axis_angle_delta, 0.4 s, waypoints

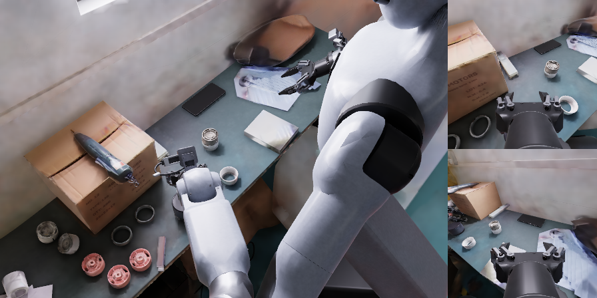R 297 -334 189, 79 20 -58, 24 -97 -1, 90. L 448 52 109, 48 -59 -65, -76 -65 3, 69. Camera 36 691 1018, 28 -62 -74, -91 -41 0

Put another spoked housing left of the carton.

left position: -1.0 -15.5 0.9; rotation: -0.11 -0.21 -0.97 2.8; gripper: 7.0
